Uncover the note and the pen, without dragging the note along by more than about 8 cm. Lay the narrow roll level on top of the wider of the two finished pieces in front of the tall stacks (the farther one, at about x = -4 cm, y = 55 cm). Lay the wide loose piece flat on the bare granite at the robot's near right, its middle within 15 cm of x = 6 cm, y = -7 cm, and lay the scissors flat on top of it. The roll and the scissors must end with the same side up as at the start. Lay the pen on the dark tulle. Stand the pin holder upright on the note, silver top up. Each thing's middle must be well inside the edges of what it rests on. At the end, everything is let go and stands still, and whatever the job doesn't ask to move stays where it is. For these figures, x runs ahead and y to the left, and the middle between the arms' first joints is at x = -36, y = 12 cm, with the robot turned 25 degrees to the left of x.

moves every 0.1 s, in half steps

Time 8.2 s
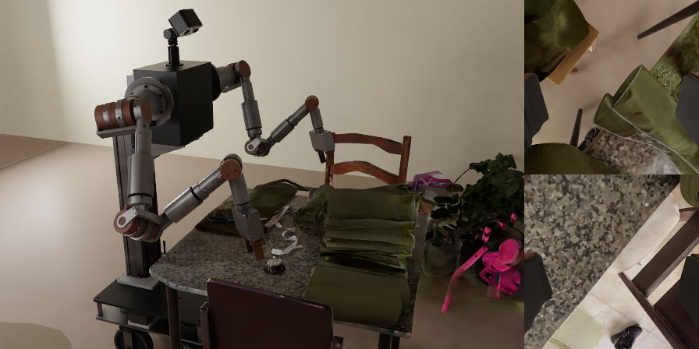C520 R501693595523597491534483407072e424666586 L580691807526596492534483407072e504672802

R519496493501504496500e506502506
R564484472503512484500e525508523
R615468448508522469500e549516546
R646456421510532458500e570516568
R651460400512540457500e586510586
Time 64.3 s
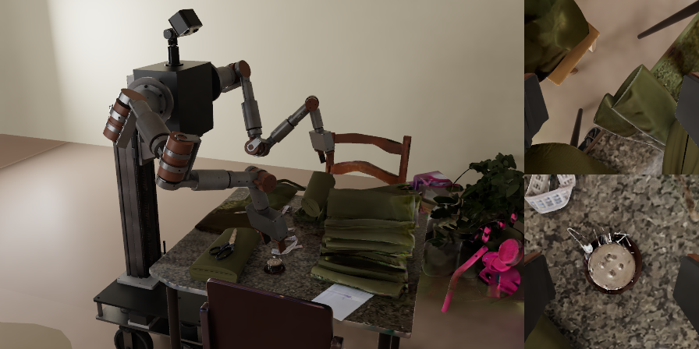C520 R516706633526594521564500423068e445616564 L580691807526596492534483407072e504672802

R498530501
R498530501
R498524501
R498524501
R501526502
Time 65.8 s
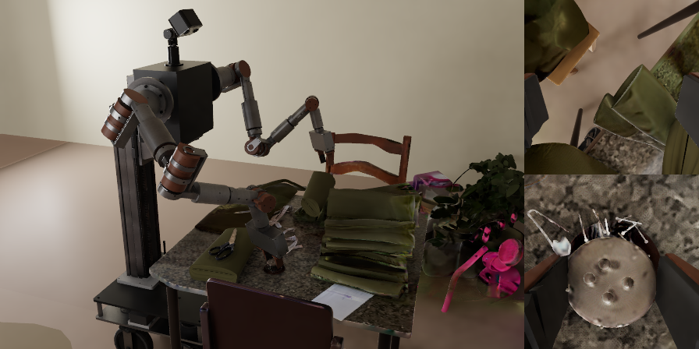C520 R516721633525594521564500423046e446624567 L580691807526596492534483407072e504672802

R498500501500500500460
R500500500500500500460
R500488500
R498476501
R500472500
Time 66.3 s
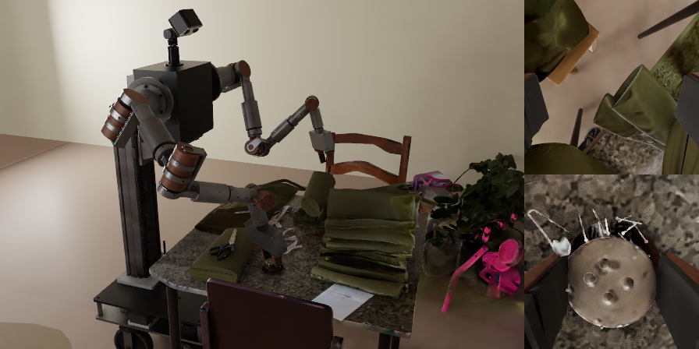C520 R515719633525595521564500424046e446623566 L580691807526596492534483407072e504672802

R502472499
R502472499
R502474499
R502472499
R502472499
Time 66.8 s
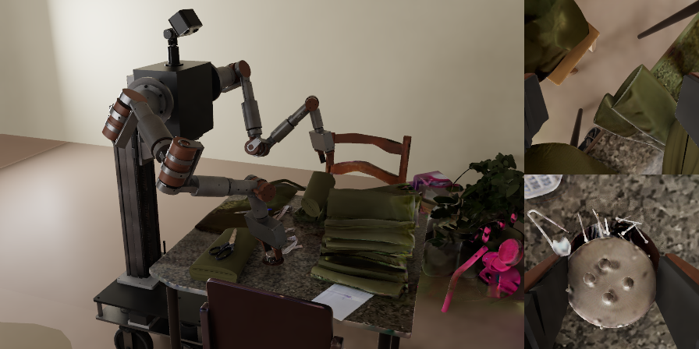C520 R515713633525595521565500424046e445620565 L580691807526596492534483407072e504672802

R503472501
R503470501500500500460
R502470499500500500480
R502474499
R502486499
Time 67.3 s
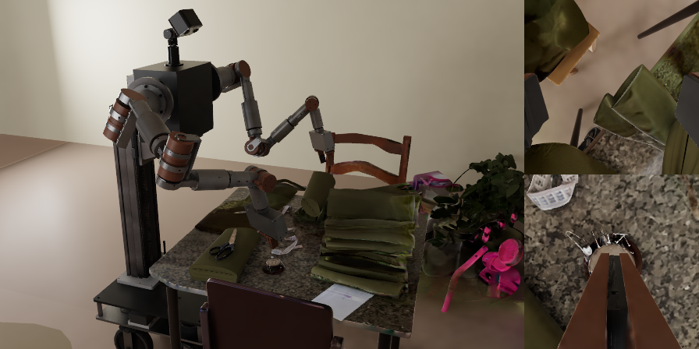C520 R516705633525595521565500424000e445616564 L580691807526596492534483407072e504672802

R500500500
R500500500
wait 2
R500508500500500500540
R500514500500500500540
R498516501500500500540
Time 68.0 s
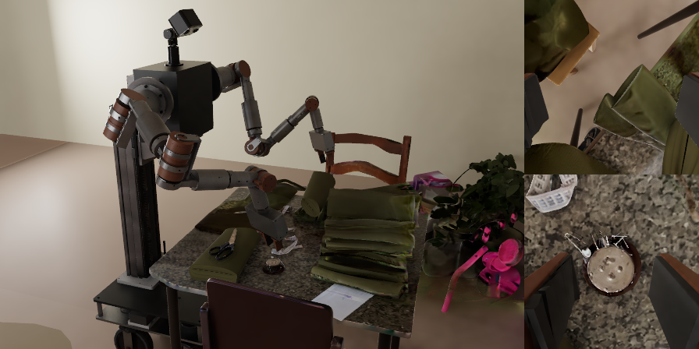C520 R516705633525594521564500424047e445616564 L580691807526596492534483407072e504672802

R498516501500500500526
R497514499500500500513
R497512499
R498510501
R500510500
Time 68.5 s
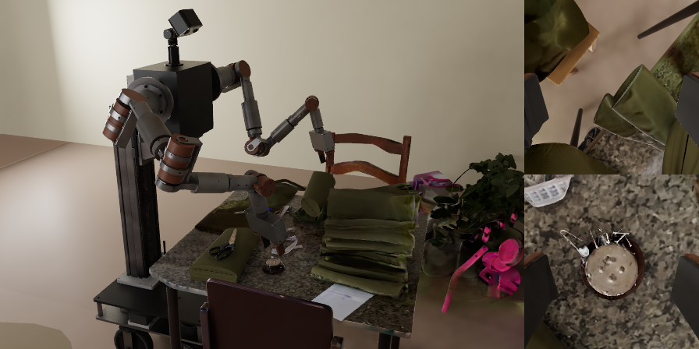C520 R516708633525594521564500423066e445618564 L580691807526596492534483407072e504672802

R500510500
R498508501
R498506501
R500506500
R500506500
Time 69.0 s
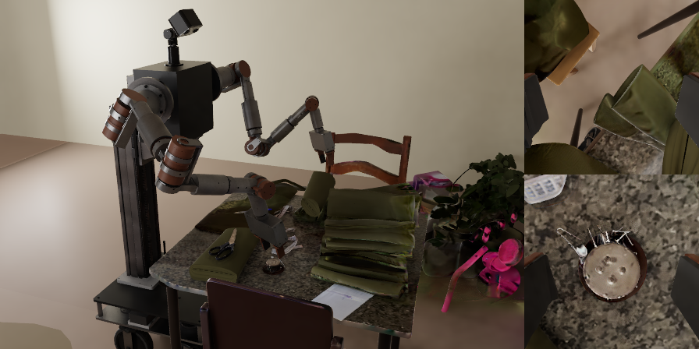C520 R515710633525594521564500423066e445619564 L580691807526596492534483407072e504672802

R500504500
R500504500
R500506500
R500506500
R498504501
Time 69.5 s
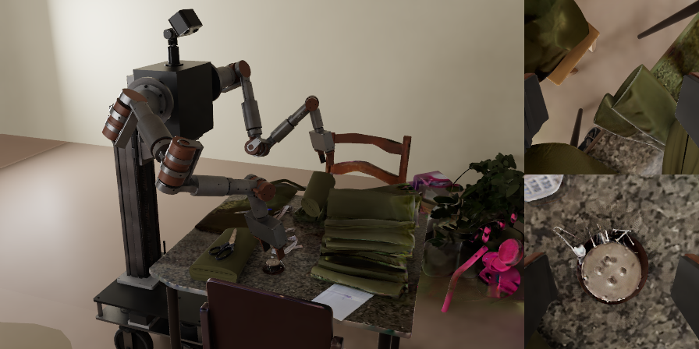C520 R515712633525594521564500423066e445619565 L580691807526596492534483407072e504672802

R498504501
R500504500
R500504500
R500504500
R500506500
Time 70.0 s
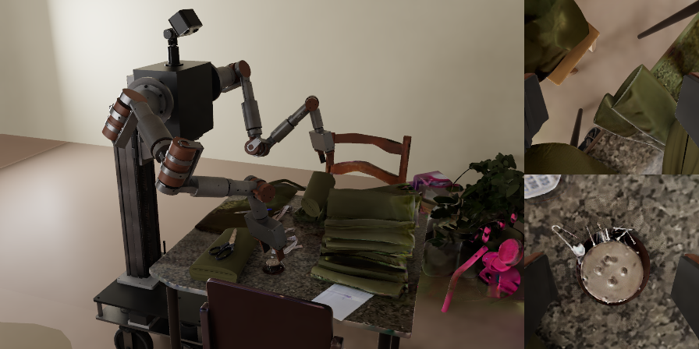C520 R515713633525594521564500423066e445620565 L580691807526596492534483407072e504672802

hold
hold
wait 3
R500506500
R500512500
R498514501
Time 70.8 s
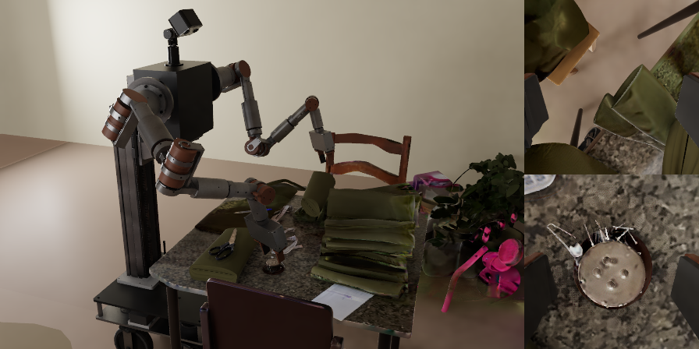C520 R515715633525594521564500423066e445621565 L580691807526596492534483407072e504672802

R498512501
R498512501
R500510500
R500508500
R498508501
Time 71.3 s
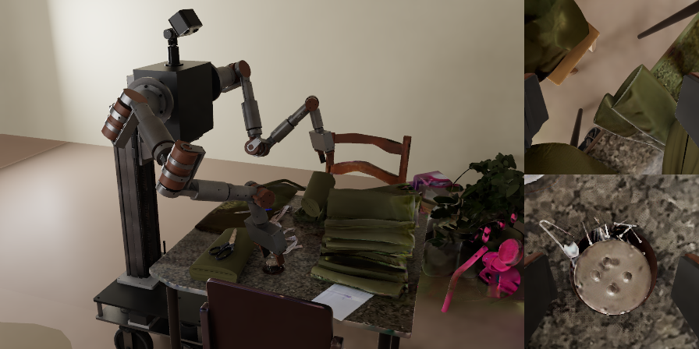C520 R515718633525594521564500423066e445622566 L580691807526596492534483407072e504672802

R498508501
R500506500
R500506500
R500506500
R500506500
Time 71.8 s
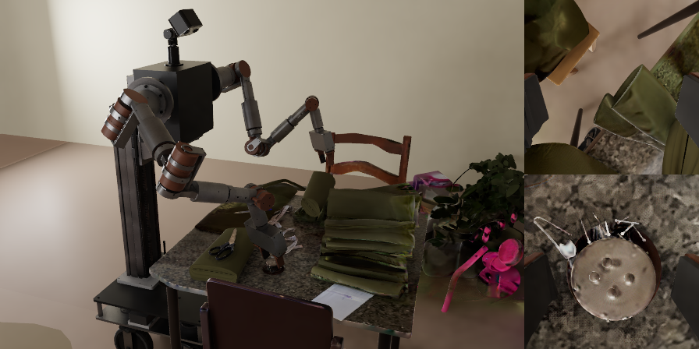C520 R515719633525594521564500423066e445623566 L580691807526596492534483407072e504672802

R500504500
R500504500
R500504500
R498504501
R500504500
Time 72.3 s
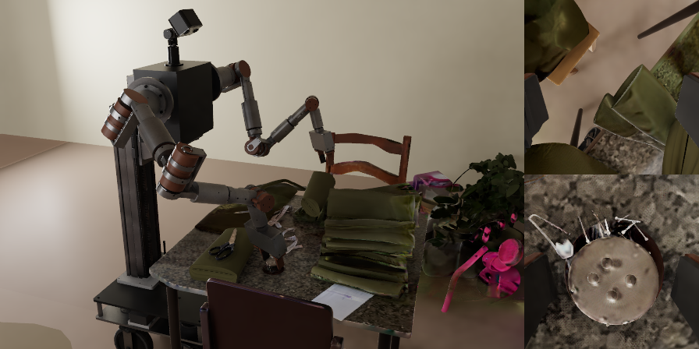C520 R515721633525594521564500423066e445624566 L580691807526596492534483407072e504672802

R500504500
R500504500
R500504500
R500506500
hold
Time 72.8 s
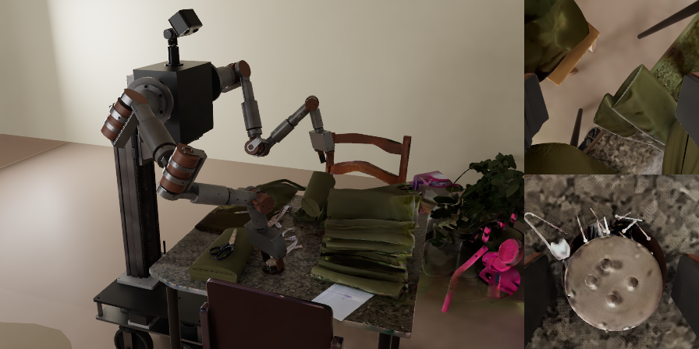C520 R515722633525594521564500423066e445624566 L580691807526596492534483407072e504672802

R498500501500500500494
R500500500500500500494
R500500500500500500488
R500500500500500500488
R500500500500500500488
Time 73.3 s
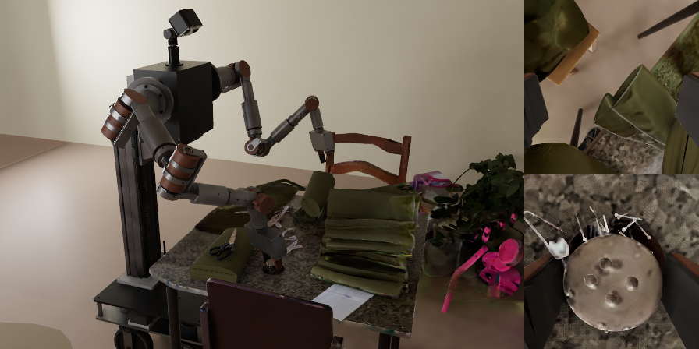C520 R515722633525594521564500423050e445624567 L580691807526596492534483407072e504672802

R500500500500500500488
R500500500500500500488
R500500500500500500488
R500500500500500500494
R500500500500500500494
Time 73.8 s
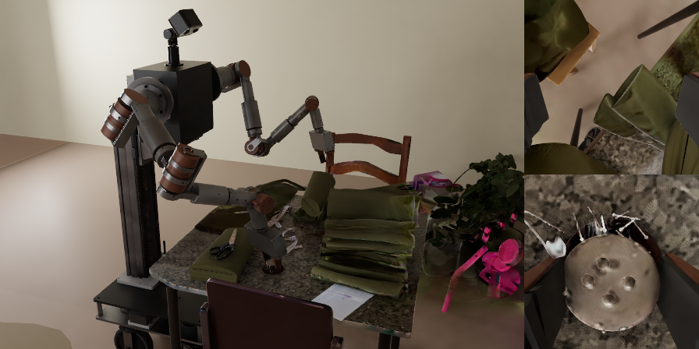C520 R515722633525594521564500423046e445624567 L580691807526596492534483407072e504672802

R500500500500500500494
R500500500500500500504
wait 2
R500488500
R500476500
R500472500
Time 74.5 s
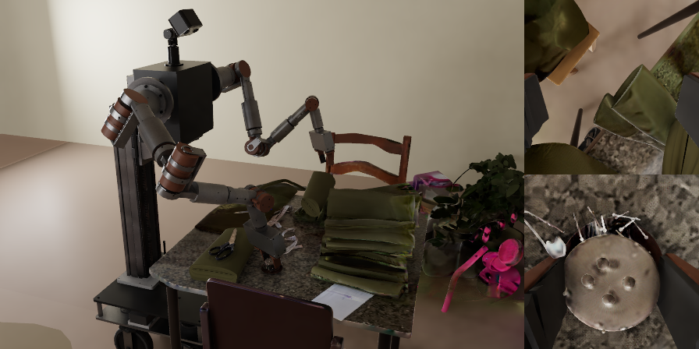C520 R514721632524595521565500424046e445624566 L580691807526596492534483407072e504672802

R502470499
R502472499
R502474499
R502472499
R500472500
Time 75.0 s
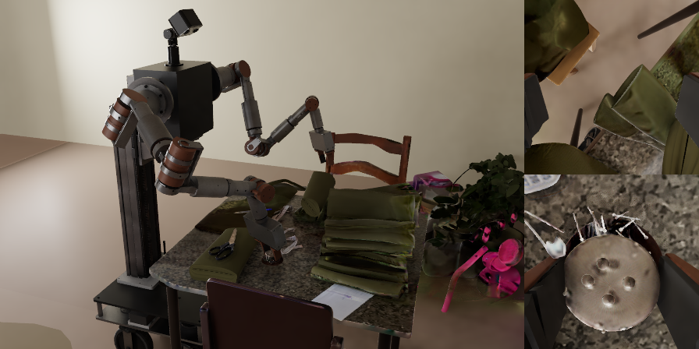C520 R514712632525595521565500424046e445619564 L580691807526596492534483407072e504672802

R500472500
R502472499
R502472499
R502474499
R502484499
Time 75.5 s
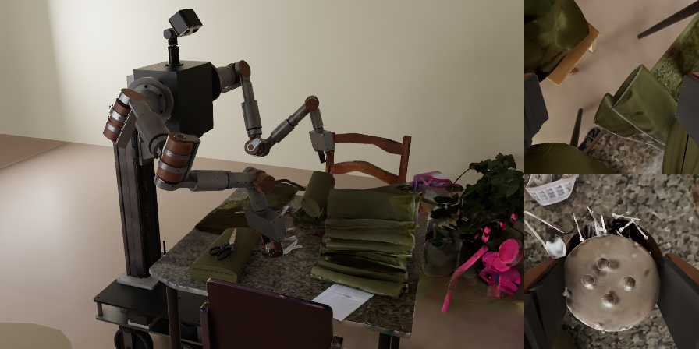C520 R515706632525595521565500424046e445616563 L580691807526596492534483407072e504672802

R502496499
hold
hold
R511500496500504500500e503502501
R541498483499510496500e509506507
R579494465497518492500e517512513
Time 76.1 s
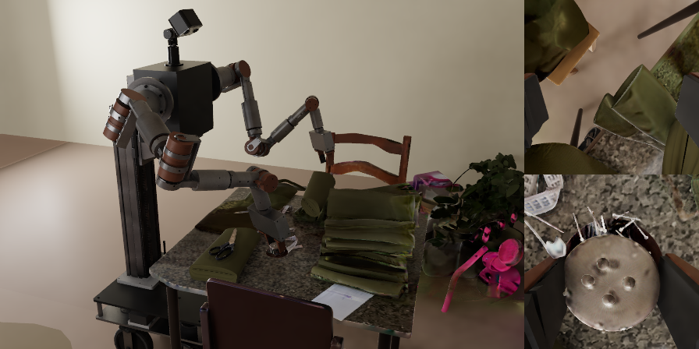C520 R521705630528594519560498420046e446617564 L580691807526596492534483407072e504672802

R605490449497526491500e525518521
R625488433496534489500e531522527
R626490420498538490500e536524534
R619492412500542494500e537524538
R607496408501546497500e541526543
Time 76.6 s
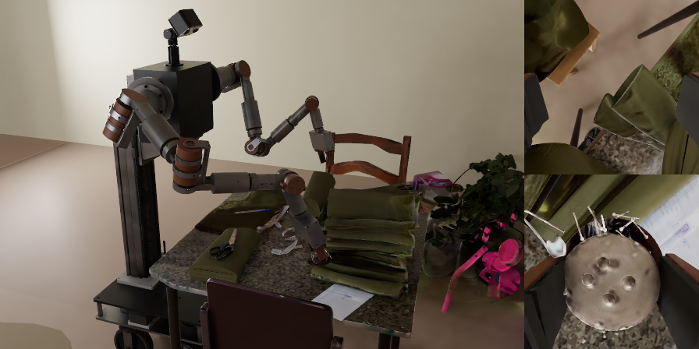C520 R554701608540592505529492405046e455622573 L580691807526596492534483407072e504672802

R584506410504546499500e537526542
R561516421507544502500e532524542
R537528427508542505500e532522542
R520534444509536507500e526518537
R506534459507530508500e522514532
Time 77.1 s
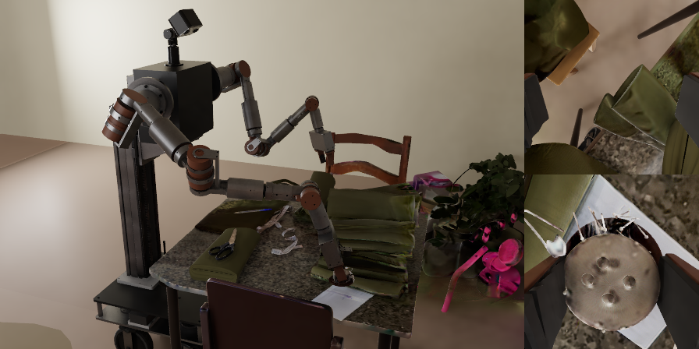C520 R566707588536593496491499400046e463628583 L580691807526596492534483407072e504672802

R498530471505522507500e515510524
R497518486504512505500e509506514
R499506496e504502505
hold
hold
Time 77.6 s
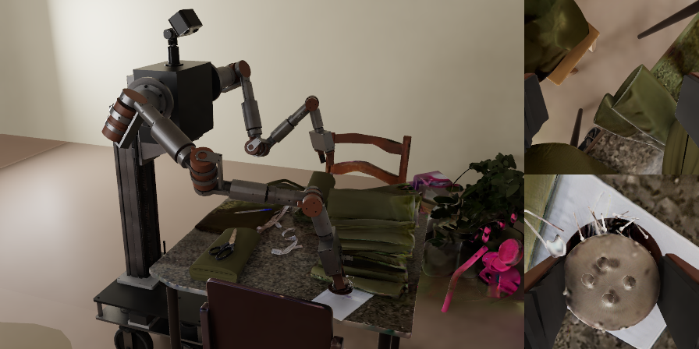C520 R565711586532595495482501402046e465629586 L580691807526596492534483407072e504672802

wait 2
R500512500
R500526500
R498528501
R498528501
R500528500
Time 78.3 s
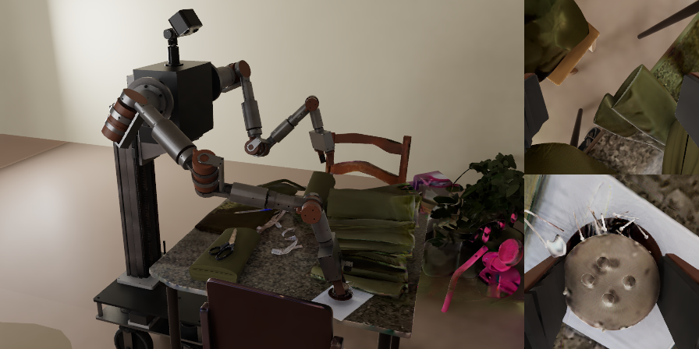C520 R565717586533594495483501402046e466631588 L580691807526596492534483407072e504672802

R498526501
R499516503
R501510502
R500508500
R500504500500500500521
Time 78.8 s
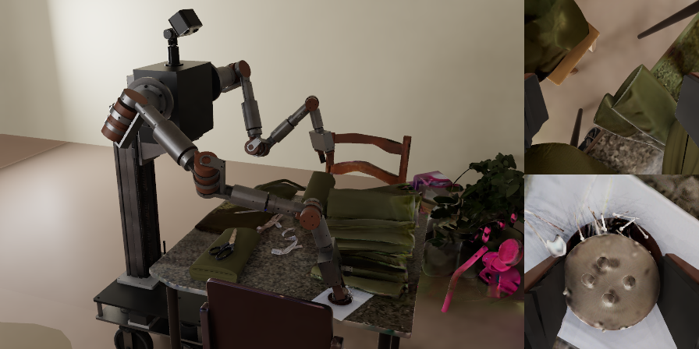C520 R565720586533594495482501402053e466633590 L580691807526596492534483407072e504672802

R500502500500500500521
R500500500500500500507
hold
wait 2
R500488500
R500476500
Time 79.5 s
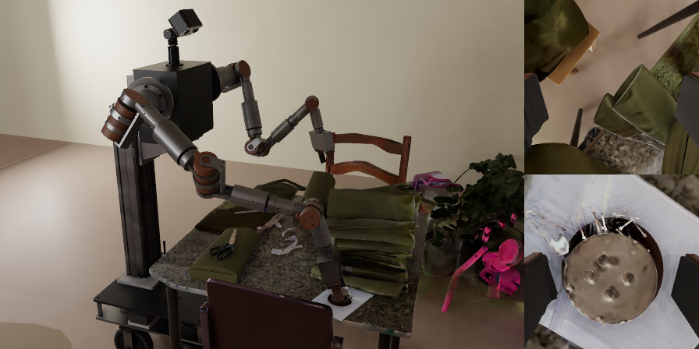C520 R565720586532595495482501402067e466633590 L580691807526596492534483407072e504672802

R502472499
R502480499
R500480500500500500506
R499474498500500500506
R501470497
